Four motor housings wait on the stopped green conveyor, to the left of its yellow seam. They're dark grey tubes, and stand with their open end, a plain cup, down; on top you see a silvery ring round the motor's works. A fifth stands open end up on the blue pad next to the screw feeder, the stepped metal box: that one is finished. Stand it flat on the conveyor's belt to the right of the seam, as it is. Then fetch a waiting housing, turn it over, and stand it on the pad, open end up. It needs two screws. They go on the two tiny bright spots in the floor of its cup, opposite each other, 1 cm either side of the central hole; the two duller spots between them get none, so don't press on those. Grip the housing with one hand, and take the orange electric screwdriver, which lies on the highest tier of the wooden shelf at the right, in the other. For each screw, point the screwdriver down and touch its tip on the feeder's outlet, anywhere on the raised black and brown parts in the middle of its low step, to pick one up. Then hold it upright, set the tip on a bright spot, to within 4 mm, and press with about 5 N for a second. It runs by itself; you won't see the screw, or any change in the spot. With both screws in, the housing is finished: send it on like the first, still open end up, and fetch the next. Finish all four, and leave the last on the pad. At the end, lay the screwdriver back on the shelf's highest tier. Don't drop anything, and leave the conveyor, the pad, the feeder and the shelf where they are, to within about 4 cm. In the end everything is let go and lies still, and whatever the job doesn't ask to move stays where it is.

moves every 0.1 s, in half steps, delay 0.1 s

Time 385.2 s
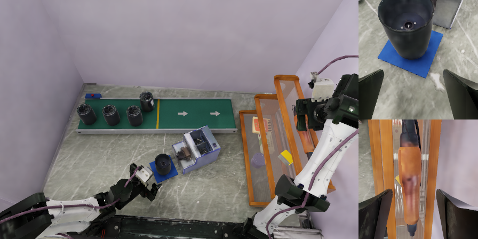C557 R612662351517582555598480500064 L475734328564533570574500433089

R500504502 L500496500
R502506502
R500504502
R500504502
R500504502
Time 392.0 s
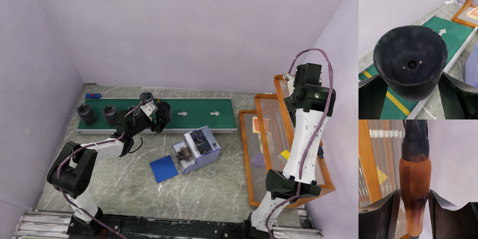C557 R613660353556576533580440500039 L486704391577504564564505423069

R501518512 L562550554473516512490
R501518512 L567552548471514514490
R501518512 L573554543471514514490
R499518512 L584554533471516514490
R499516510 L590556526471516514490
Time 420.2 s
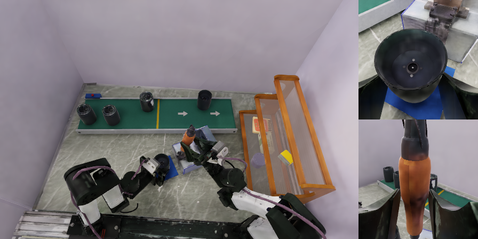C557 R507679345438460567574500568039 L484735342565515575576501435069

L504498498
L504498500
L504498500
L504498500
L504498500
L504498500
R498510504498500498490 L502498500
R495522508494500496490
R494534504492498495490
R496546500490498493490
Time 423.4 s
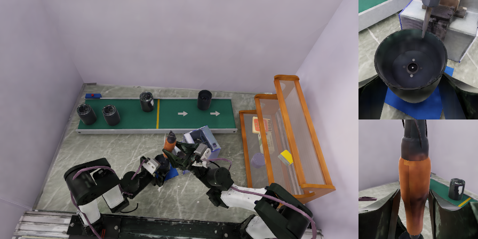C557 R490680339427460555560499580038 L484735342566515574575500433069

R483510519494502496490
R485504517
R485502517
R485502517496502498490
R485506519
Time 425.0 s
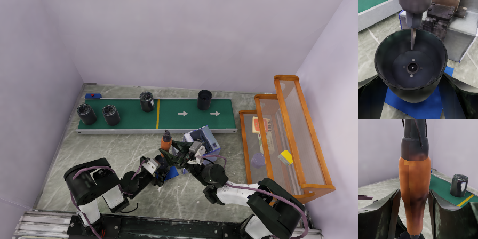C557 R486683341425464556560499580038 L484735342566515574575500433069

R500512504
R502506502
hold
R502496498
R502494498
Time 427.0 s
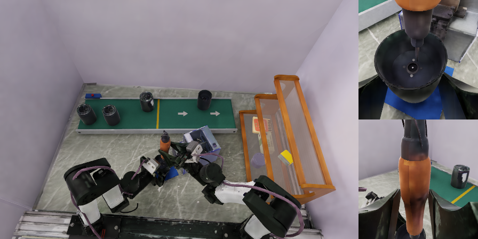C557 R485689343424470558561501580038 L484735342566515574575500434069

R498490502
R498490502
R498490502
R498490502
R500490502
R502488500
R502490498
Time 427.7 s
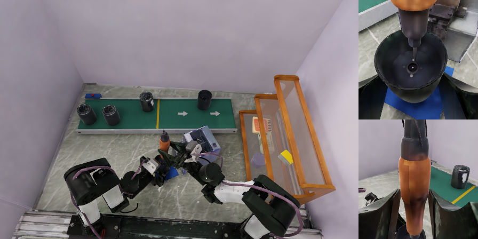C557 R485689343424470558561501580038 L484735342566515574575500434069

R502490498
R502490500
R502490498
R502490502
R504490504502502502490
R504490504
R504490504
R504492504
R504492504
R504492502
R502492500
R502494500
R502494500
R502494500
R502494500
R502496500
R502496500
R502496498
R502496498
R502496500
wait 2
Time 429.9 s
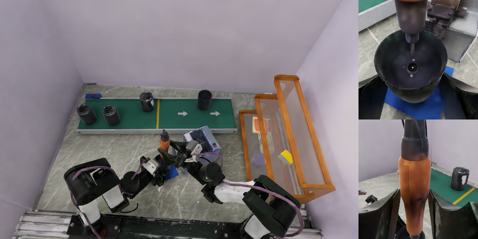C557 R485687343425468558561501579038 L484735342566515574575500434069

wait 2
R502504500
R502506502
R500512502498500498490
R498516504
R498520504496500496490
R496524506496500494490
R494528506496500494490
R495532508494500494490
R494538506491500491490
R496544504489500489490
R496544504489500489490
R496546504489500489490
R496546504489500489490
R496546504489500489490
R496546504489500489490
R496546504489500489490
R496544504489500489490
R496544504489500489490
R498538502491500491490
R498532502491500491490
R498532502492500493490
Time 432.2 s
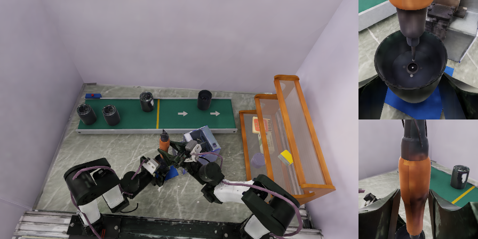C557 R485689344424470558561501579038 L484735342566515574575500434069

R500530502492500493490
R498530502494500492490
R498530502494500492490
R500530502494500492490
R500528502494500492490
R500528500494500492490
R500528500494500492490
R500526500494500492490
R500526500494500492490
R500526500494500492490
R500526500494500492490
R500526500494500492490
R498526500494500492490
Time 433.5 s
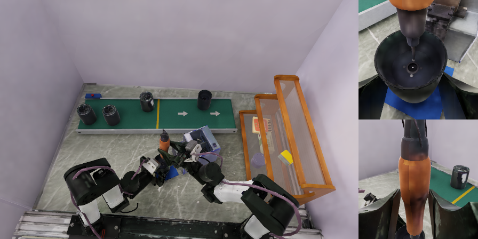C557 R485689344425469558561501579038 L484735342566515574575500434069

R498524502494500492490
R498522502494500492490
R498522502494500492490
R498522502494500492490
R498522502494500492490
R498520502494500494490
R498520502494500494490
R498520502494500494490
R498520500494500494490
R498520500494500494490
R498520500494500494490
R498520500494500494490
R498484500502500502490
R500446502511500511490
R500448502511500511490
R498448502511500511490
R500448502511500511490
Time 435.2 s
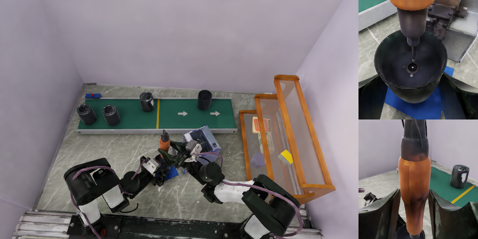C557 R485689344425470558561501579038 L484735342566515574575500434069

R500448502511500511490
R500448500511500511490
R500448500511500511490
R500450500511500511490
R502452500511500511490
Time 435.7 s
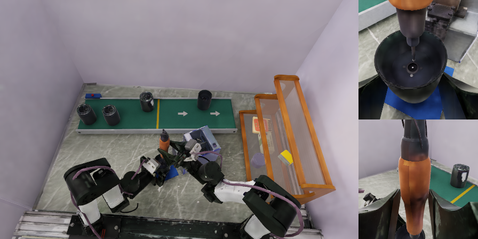C557 R485689344424471559561501579038 L484735342566515574575500434069

R502454498511500513490
R504454498513500513490
R504454498513500513490
R504456498513500513490
R504456498511500513490
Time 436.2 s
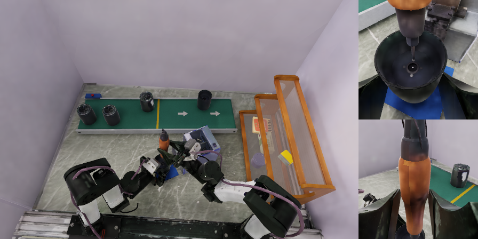C557 R484689344424472558561501579038 L484735342566515574575500434069

R504456498511500513490
R504456498511500513490
R504458498511500511490
R502458496511500511490
R500458494511500511490
R509428483517500517490
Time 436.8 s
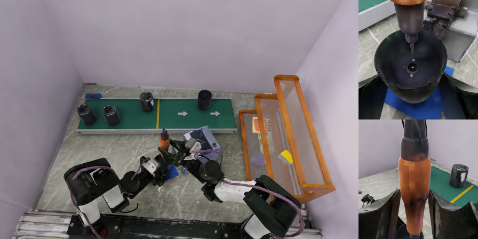C557 R485688345424471559561501579038 L484735342566515574575500434069

R520400475521500523490
R534380464526500526490
R545366455528500530490
R564396466524506525490
R579438481515510517490
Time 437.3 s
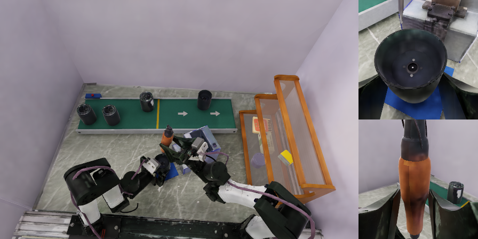C557 R489673342428457555561499579038 L484735342566515574575500434069

R588486496506516508490
R593522506498520500490
R579550511492518493490
R567560510489516491490
R533578516483510487490
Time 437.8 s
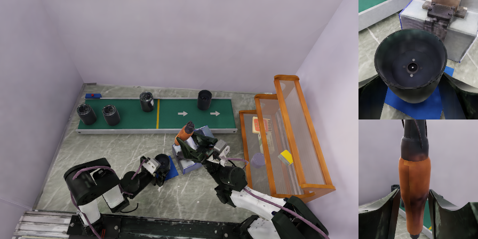C557 R505665343439447559571498571038 L484735342566515574575500434069

R505596520477504483490
R483604521475498482490
R477612523473498480490
R483606513475498482490
R492590499477496485490
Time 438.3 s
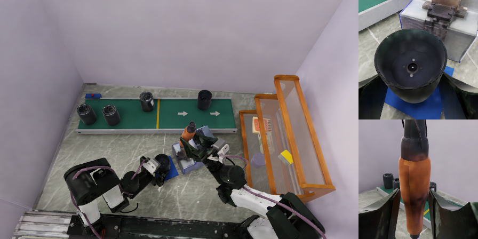C557 R506675347438456566573499568038 L484735342566515574575500434069

R499576488481496487490
R501572482483496489490
R501562484485496491490
R499554486487496491490
R499544488490496493490
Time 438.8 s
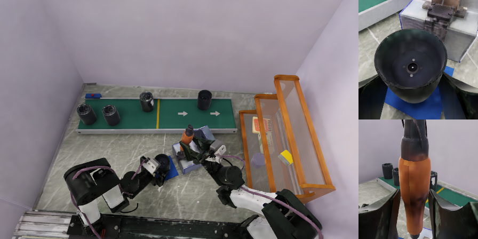C557 R506682347437462568573499568038 L484735342566515574575500434069

R497540490490496493490
R501510490496498498490
R503480490504498504490
R509452483511498509490
R515424477517498515490
R490424467517490515490
R463434458513482511490
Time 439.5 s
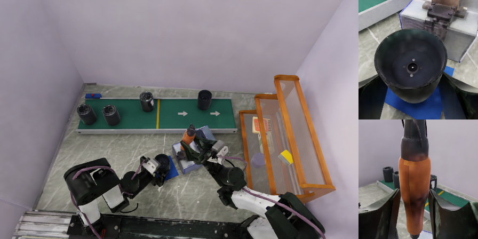C557 R507677346438458566573499568038 L484735342566515574575500434069

R431458460506476508490
R407478460502470502490
R426492473498478500490
R425506481496480496490
R423508479496480496490
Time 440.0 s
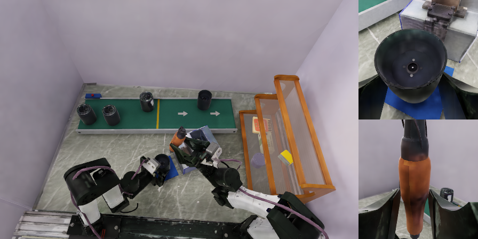C557 R497671339432453556564498577038 L484735342566515574575500434069

R433504484496484498490
R443526494494488494490
R464542504489494491490
R473546510489496491490
R472542508491496491490
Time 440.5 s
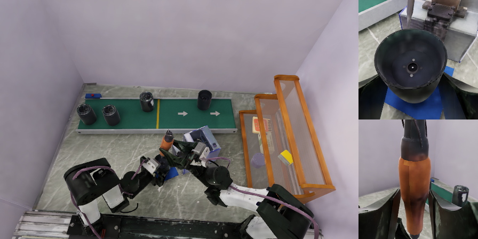C557 R487675338426457552558498581038 L484735342566515574575500434069

R474536506492496493490
R476528504494496494490
R480522501494496496490
R482512499
R482510499496496498490
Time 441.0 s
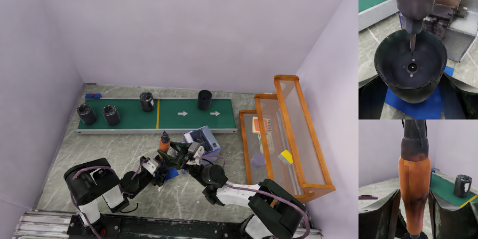C557 R485683340424464554558499581038 L484735342566515574575500434069

R482510499
R482512499496496498490
R482514499496496496490
R484508497
R484502495
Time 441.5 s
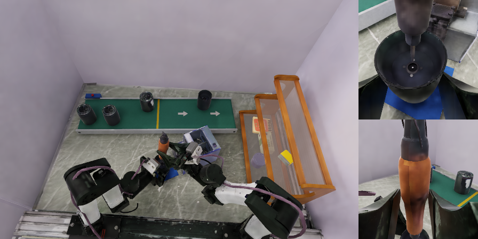C557 R484685341423467554558500581038 L484735342566515574575500434069

R484502495
R486502495
R486504495
R486504495
R488504497
R492504499
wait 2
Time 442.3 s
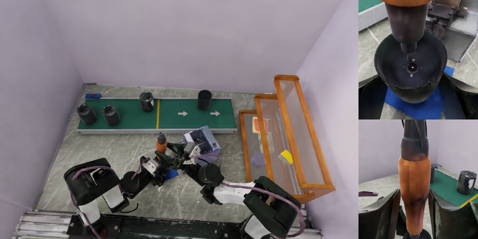C557 R482686340422467554557500582038 L484735342566515574575500434069

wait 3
R498504498
R494508496498498498490
R492512497
R496508496
R498502498
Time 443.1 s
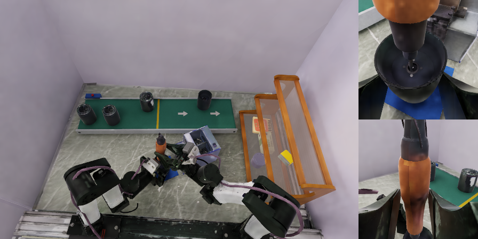C557 R481688340421469553556500583038 L484735342566515574575500434069

hold
R502494498
R502494498
R502494498
R502494498
R502494498
R502494498
R502496498
R502496498
R502496498
R502496498
R500500498500500500490
R498504500
R496510500498500498490
R496514502
R494518504496500496490
R494522506496500496490
R496524504494500494490
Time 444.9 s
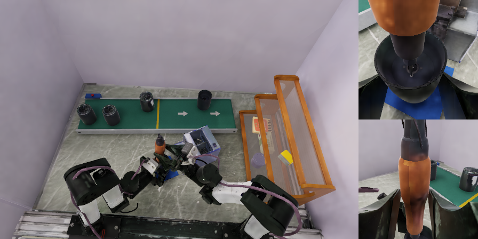C557 R481689340421470553556500583038 L484735342566515574575500434069

R498528502494500492490
R498530502491500491490
R498530502491500491490
R498530502491500491490
R498530502491500491490
R498530502491500491490
R498528502491500491490
R498528502491500491490
R498528502493500490490
R498528502494500492490
R498528502494500492490
R498526500494500492490
R498526500494500492490
R498526502494500492490
R500526500494500492490
R500526500494500492490
R500526500494500492490
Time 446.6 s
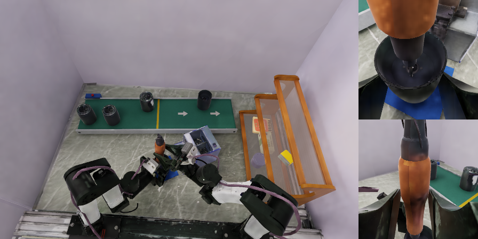C557 R481689340421470553556500583038 L484735342566515574575500434069

R500524500494500492490
R500524500494500492490
R500524500494500494490
R498524502496500494490
R498522500496500494490
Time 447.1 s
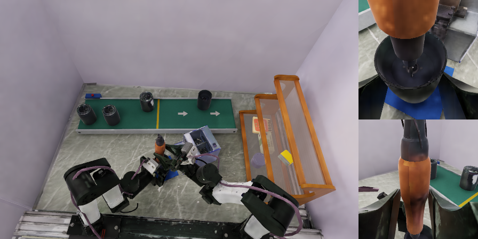C557 R481689340421471553556501583038 L484735342566515574575500434069

R498522500496500494490
R500520500496500496490
R500520500496500496490
R500520500
R500520500
R500518500
R500518500
R500518500496500494490
R500518502496500494490
R498518500496500494490
R498518500496500494490
R500518502496500494490
R500516500496500496490
R498486502502500502490
R496456502509500509490
R496448502511500511490
R500422500515500517490
R504396498519500523490
R513368489524500529490
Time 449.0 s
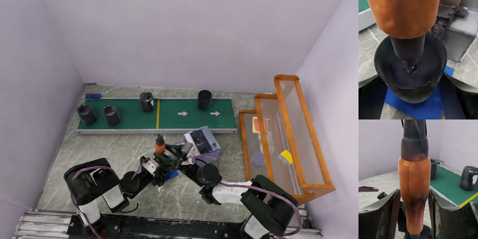C557 R481689340421470553556501583038 L484735342566515574575500434069

R523342481530500534490
R525346480530500534490
R523346481532500536490
R521346483533500540490
R521346483535500540490
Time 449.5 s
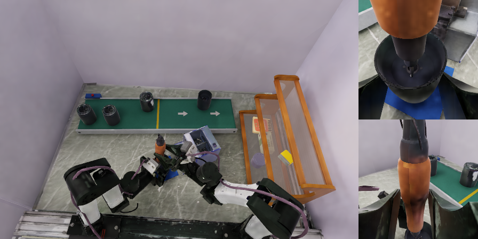C557 R481689340420475554556501583038 L484735342566515574575500434069

R519346483535500540490
R521346483535500540490
R519348483535500540490
R519350485537500542490
R517352485537502542490
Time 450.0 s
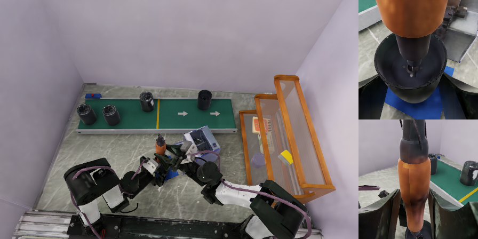C557 R481689339420477555556502583038 L484735342566515574575500434069

R519360485537502542490
R534356472537502544490
R550352465537502544490
R548370467535502540490
R561376486526502530490
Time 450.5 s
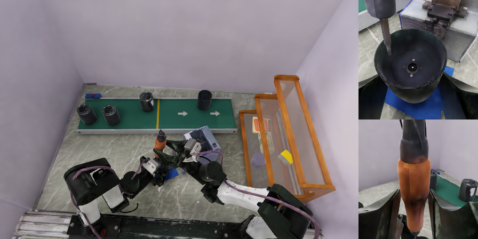C557 R482674338422464551555500583038 L484735342566515574575500434069

R571394510517504519490
R576408527509504509490
R585418545504506504490 L498478502
R581436549500504500490 L498456504
R571458546498500496490 L498442506
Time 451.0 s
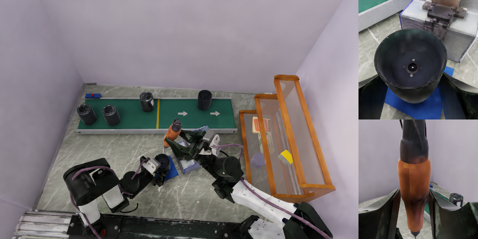C557 R495658341426457552557500582038 L485733342566513574575499434069

R567480546494498492490 L497450512495504510490
R565488546494496492490 L491488521482506525490
R569484546495496492490 L492510529474508534490
R550478529 L495542514470510538490
R550474527506496498490 L497558522470514538490
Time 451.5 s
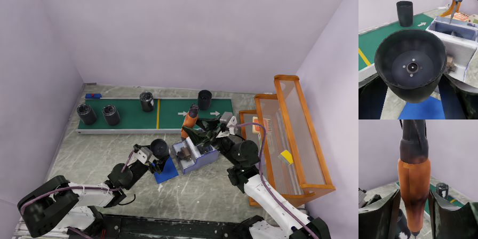C557 R507657350424468556559503581038 L484708347565494576576497435069

R552476529506496498490 L498568536468518538490
R565478540506498496490 L494554557470520534490
R557476538508502497490 L497546542474516528490
R532482526510500499490 L503552540474520526490
R507492514510498501490 L505566542472522526490
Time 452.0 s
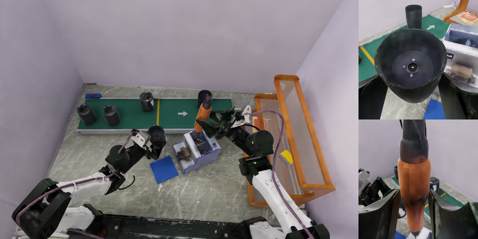C557 R519655356423474558559505581038 L481702360567498574574501433069

R501496510510498501490 L502566562471524524490
R503494516510502503490 L497562550473518522490
R505494518510504503490 L503558546475520518490
R507490518510504503490 L511558545475522518490
R507480510514504505490 L512558563473524516490
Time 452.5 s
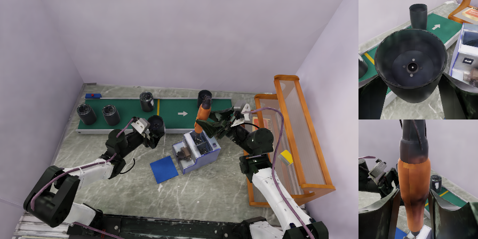C557 R518658357421476556556506582038 L480703372572502569569504428069

R506470500516504505490 L505560550473518516490
R508466495518504505490 L513560549473516514490
R508472497514504503490 L529560544473518514490
R508480497510504503490 L542560559473520514490
R506488500506504502490 L529562544471516514490
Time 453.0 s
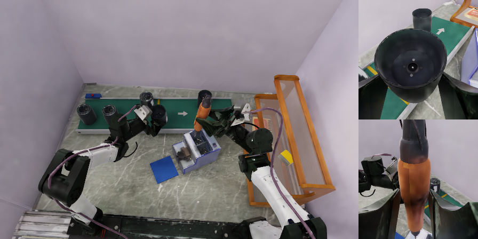C557 R518656357421473555556503583038 L482702386577502564564506423069

R504494500 L538564536469516514490
L548564531469516514490
L565562544471516514490
L548566529469512514490
L563570512469514516490
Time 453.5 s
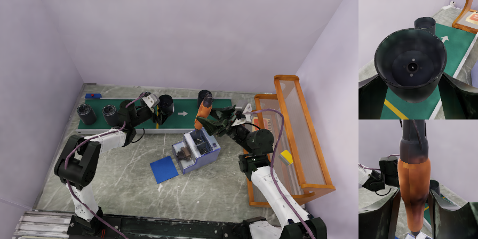C557 R519654358422470555557502582038 L489702399581502559559507420069

R500504498 L576570501467516516490
R500506500 L593564510471516514490
R500508500 L572566503471514514490
R498510502 L568578500469508516490
R498510502 L568586502467504516490
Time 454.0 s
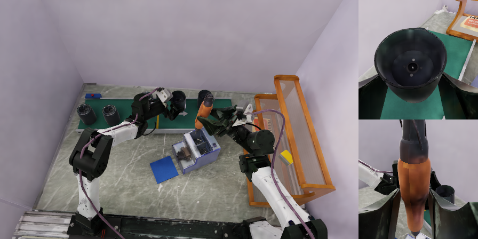C557 R519653357422470555558501582038 L503702404585502553553507415069

R498510502 L579584511469502516490
R498508502 L585600507469502516490
R500506502 L576620501469500518490
R500506500 L550614499467498518490
R500504500 L530618496469496516490
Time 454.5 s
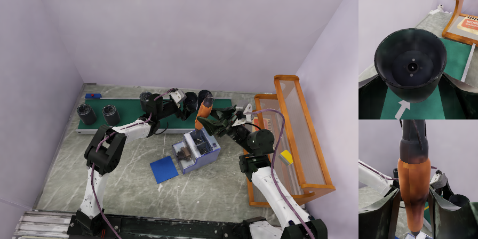C557 R519654357422471556558502582038 L517709406586503550550507414069

R498504500 L518612495473496514490
R500504500 L509600491477498512490
R500504500 L509596487477498512490
L507582484477500512490
L507568482477500512490
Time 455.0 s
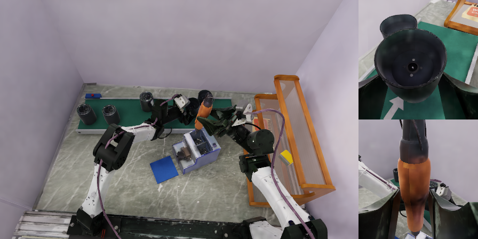C557 R519654357422471556558502582038 L520719408585505552552506415069

R500504500 L505564480475502512490
L505568480473502514490
L505572480471502514490
L505574480471502514490
L503572480471502514521
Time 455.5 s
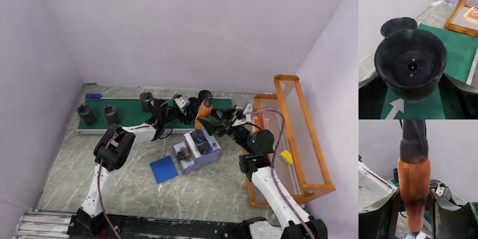C557 R519654357422471556558502582038 L520719408585503552552507415069

L501568482473500516521
L497556486477500514519
L493552488479500513500
L493546490481500511500
L494540492485500511500
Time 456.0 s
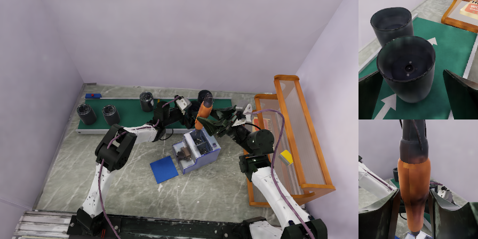C557 R519654357422471556558502581038 L521723406585508551551503414089

L494532494487500509500
L485522491490498507500
L477510487492498506500
L460498476494496504500
L444486466494496504500
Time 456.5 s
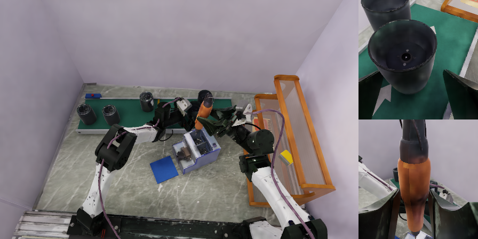C557 R519654358422471556558502581038 L520729404585516551552499414089

L422460467498488502500
L414432471506484498500
L417432483508482497500
L411438494510476497500
L410444500510470497500
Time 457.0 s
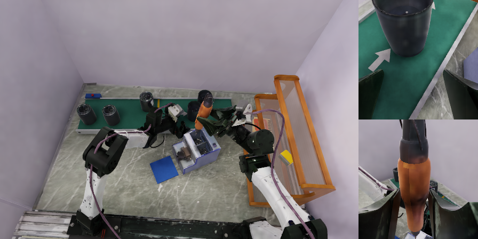C557 R519654357422471556558502582038 L508730396580524554557495418089

L410450500510468497500
L404448506510464497500
L403444512512462495500
L405446514512462497500
L401450514512462497500
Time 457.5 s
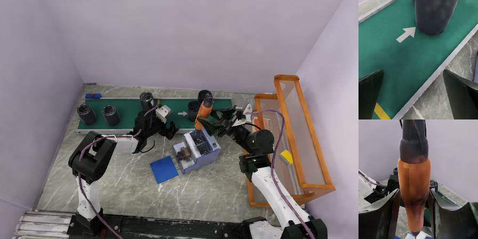C557 R519654357422471556558502582038 L492729394568528568571496430089

L399452514512462497500
L403456512510464497500
L399460518510462497500
L399460522510462499500
L405464520510464499500
